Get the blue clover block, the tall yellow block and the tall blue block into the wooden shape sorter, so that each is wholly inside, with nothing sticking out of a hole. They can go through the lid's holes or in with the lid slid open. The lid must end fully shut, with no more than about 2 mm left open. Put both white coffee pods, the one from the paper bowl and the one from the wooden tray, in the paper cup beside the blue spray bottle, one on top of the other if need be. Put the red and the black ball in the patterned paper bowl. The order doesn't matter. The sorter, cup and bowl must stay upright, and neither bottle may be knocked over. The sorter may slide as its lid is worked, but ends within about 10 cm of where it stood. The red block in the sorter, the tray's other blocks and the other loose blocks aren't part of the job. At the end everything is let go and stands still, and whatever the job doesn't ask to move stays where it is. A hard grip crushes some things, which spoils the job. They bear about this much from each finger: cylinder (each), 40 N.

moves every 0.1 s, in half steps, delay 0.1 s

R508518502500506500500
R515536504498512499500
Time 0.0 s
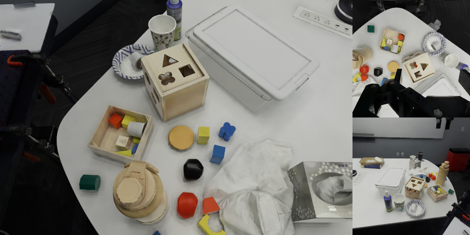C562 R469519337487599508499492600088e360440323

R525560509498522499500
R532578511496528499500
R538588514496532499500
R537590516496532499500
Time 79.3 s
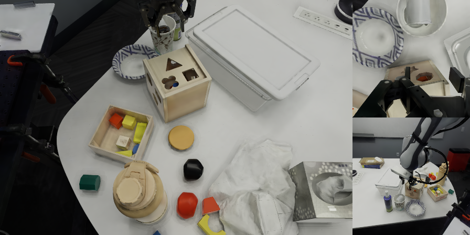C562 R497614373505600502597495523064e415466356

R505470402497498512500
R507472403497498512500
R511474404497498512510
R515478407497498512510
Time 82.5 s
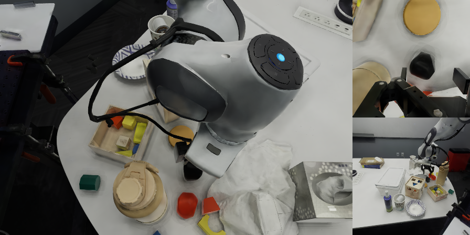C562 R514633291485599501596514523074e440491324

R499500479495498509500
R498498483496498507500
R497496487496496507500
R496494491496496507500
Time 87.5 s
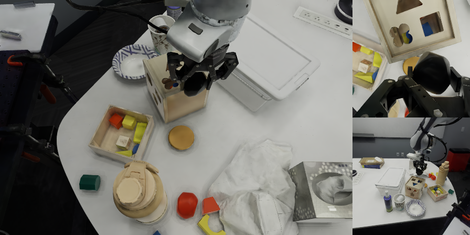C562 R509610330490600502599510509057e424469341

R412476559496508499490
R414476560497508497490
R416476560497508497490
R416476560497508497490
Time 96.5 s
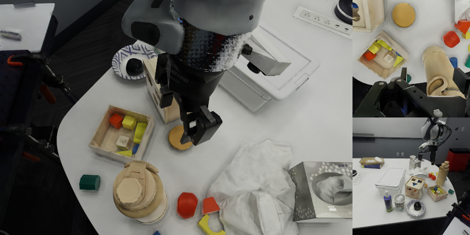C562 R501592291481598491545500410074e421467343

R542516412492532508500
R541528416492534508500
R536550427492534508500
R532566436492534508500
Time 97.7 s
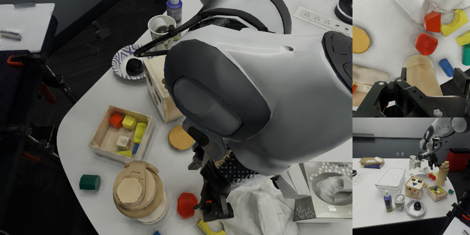C562 R510621271471595492508494401074e441497332

R509544488497520503500
R509540490497518503500
R506536491497518503500
R506526493499514504500
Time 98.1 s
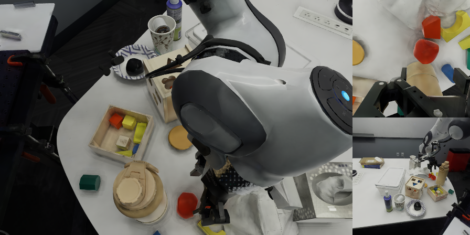C562 R511628270470595492503493400074e443503331

R506520493499514504500
R505516495499512504500e505534495
R503516495499512504500e507534498
R502516492497512503500
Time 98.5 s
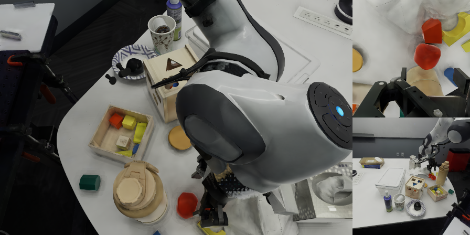C562 R511631270470595494499494400074e444507330

R501516488495510505500
R499512489495510505500
R499506489495508505500
R499500489495508503500
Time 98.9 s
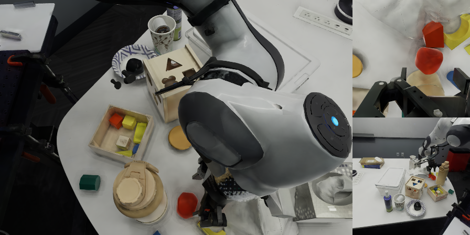C562 R511634270469595494498493400074e444510329

R499494489497508503500
R499492489497508503500
R499490489497508503500
R499492489497508503500
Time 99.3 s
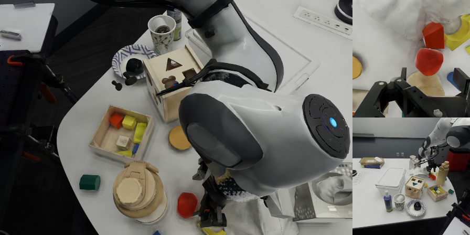C562 R511634270469595494497493400074e444511329

R498494491497506503500
R500498494
R499500496
hold
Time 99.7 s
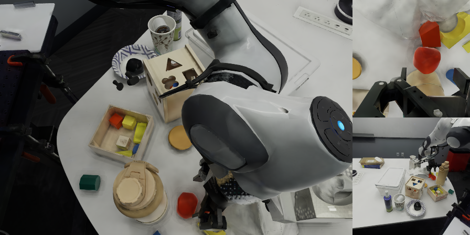C562 R511634269468595494494492401074e445511329

hold
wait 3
R493512496
R487526494
R481546493
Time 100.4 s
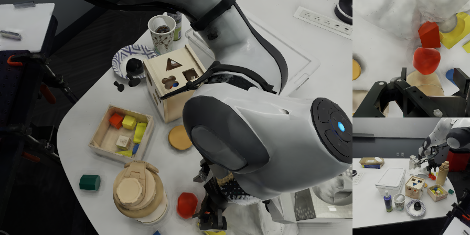C562 R511635268467594494494492401074e445513328

R479560492
R481570493
R486576496
R492568498502498492500e501538502
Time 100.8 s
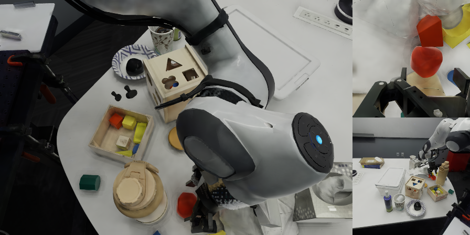C562 R506643267465593493494490401074e445517328

R496560501502500492500e501536502
R504542501502498492500
R509524498502496492500
R513510499502496492460
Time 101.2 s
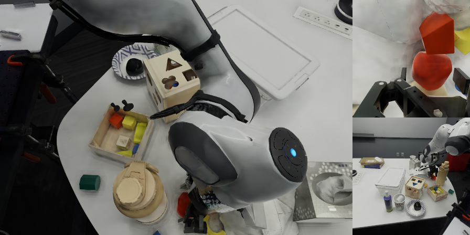C562 R504650267465593494493490401074e445521328

R513504499502496492460
R513502497502496492460
R511502497502496492460
R507504498502496494460
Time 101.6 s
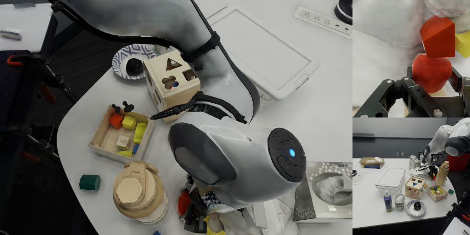C562 R505650267466594494493491401059e445521328

R502502499501498496460
R499484502501498498460
R499464504e498478522
R504428524501494498490e495450542
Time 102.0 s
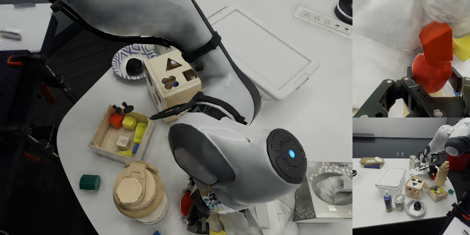C562 R507649266469595494495492400059e445520329

R508396548502490499490
R506374580504486499490
R501362606508482500490
R483372611510482501490
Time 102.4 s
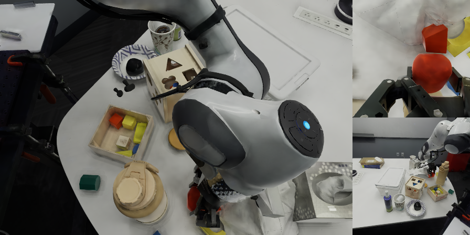C562 R512637272473596490502490401059e444513336

R468386605512482501490
R452404595510484503490
R444418586510484503490
R440426583508482502490
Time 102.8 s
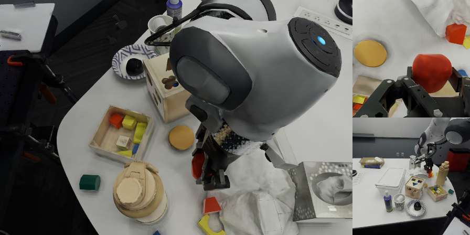C562 R511623286475596491512494401059e439500347

R440430583506482502490
R440432583506480500490
R442432586506480500490
R442432586507480498490
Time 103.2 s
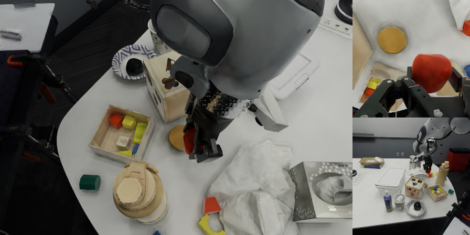C562 R507616298477597491521496402059e433490355

R439434587507480498490
R439440589507480498490
R438444591507478498490
R438452591507478498490
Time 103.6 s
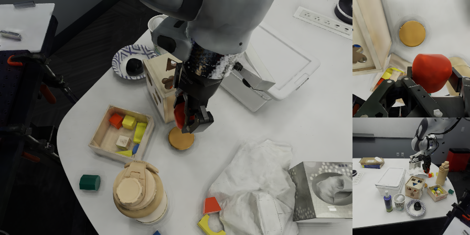C562 R502610310481598491531497405059e425481361

R438456591507478498490
R438464593507478498490e430418498
R438468593507478498490e432422492
R440474594507476498490
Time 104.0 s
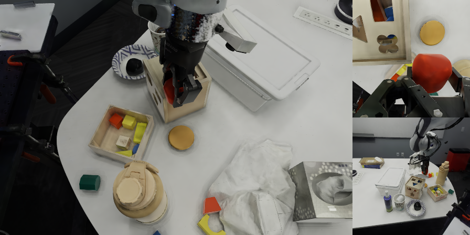C562 R496606323484598490541497409059e416474365

R441480598509476498490
R443484599509476496490
R443486599509476496490
R443488597509476496490
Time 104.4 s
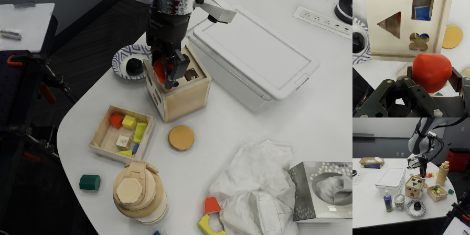C562 R491606336487599490551498414059e409468367

R443488599509476498490
R443488597509476498490
R445486597509476498490
R448492596509476496490
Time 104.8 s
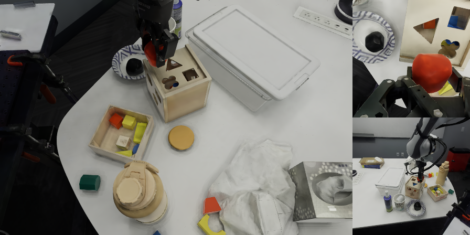C562 R485606350490599492560499420059e403465369

R448498594509476496490
R449508592509476496490
R452518588509476496490
R455532583509476496490
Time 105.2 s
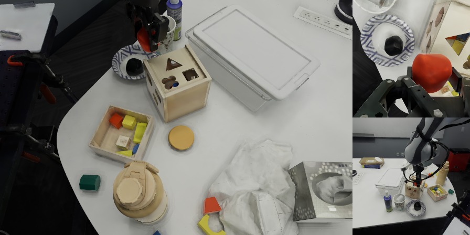C562 R480609363494600493569499428059e399463370

R458544580509478496490
R465556569509478498490
R472566559507480498490
R481578549507480498490
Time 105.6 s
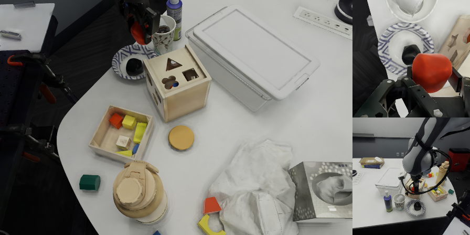C562 R474616374497600496577500436059e399466373

R489580543505482497490
R495562534504486499490
R499554533504488499490
R501546533504490499490
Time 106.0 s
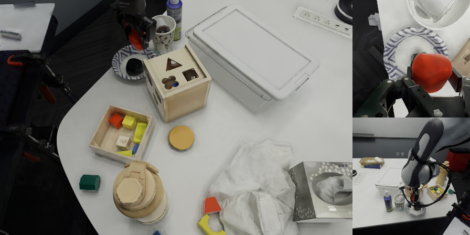C562 R471627378498600497581500442059e402471376

R503542534504490499490
R502538532504492499490
R501528527504494499490
R502524525504494499490
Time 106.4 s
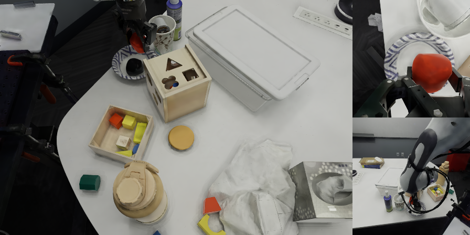C562 R471632381500600497584499445059e405475378

R502520523504496501490
R502518523504496501490
R500518523504496501490
R500520523504496499490
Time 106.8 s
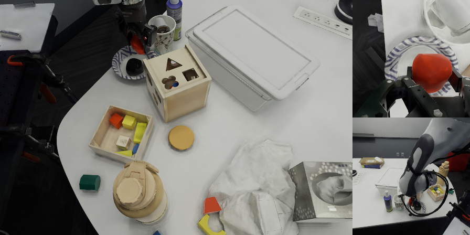C562 R471635382500600498585499447059e406477379

R498518522504496499490
R499514518
R502508517
R502504515
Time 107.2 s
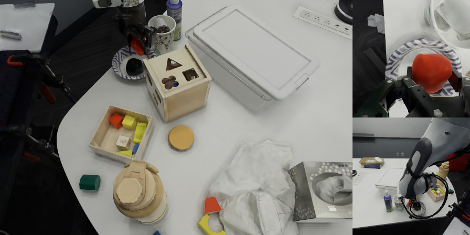C562 R471637383501600498585498448059e407478379

R502502515
R502500515
R500500515
R501500513
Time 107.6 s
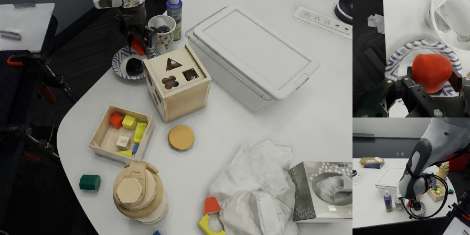C562 R471637384501600499586499448059e407479379

R500500508
R499500504
hold
hold
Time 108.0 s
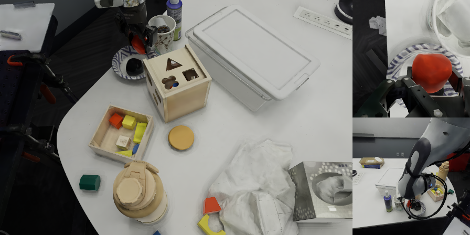C562 R471637385500600500586500448059e408479379

hold
R493508496
R488518493
R488532491
R489542489
R494544490
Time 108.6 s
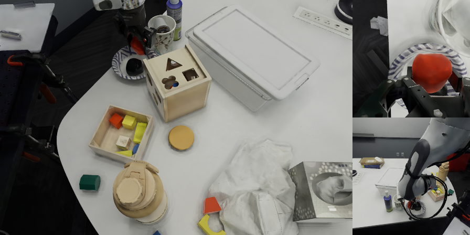C562 R469640384500600500586500448059e409480379

R500542494
R505530497
R506520500
R506510500500500500515
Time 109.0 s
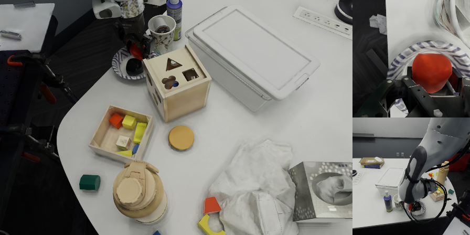C562 R469645384500600500586500448059e411483379

R504506501500500500515
R502504501500500500515
R500504500500500500508
R501488498
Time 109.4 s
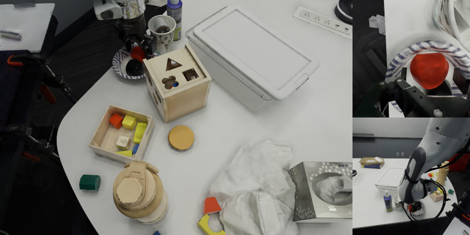C562 R469645384500600500586500448074e412484379

R501472498
R501440498
R499408498
R492384498499500502514
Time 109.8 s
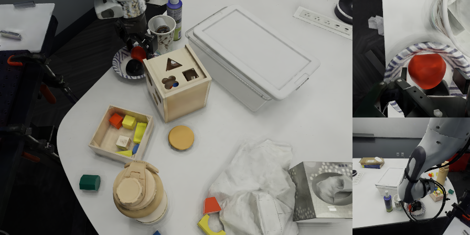C562 R472642384502600500586498449074e410481379

R480372499499500504514
R470388496498502506510
R465408493498504508500
R463440490498504508500
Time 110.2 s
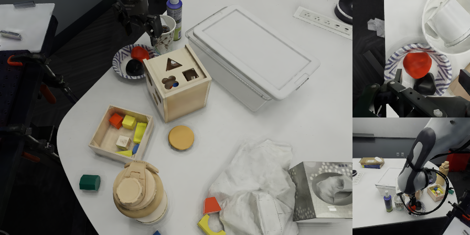C562 R473627385503600501587498450088e404473377

R468462487498504508500
R470478488498504508500
R474484489496504507500
R476484489497504505500
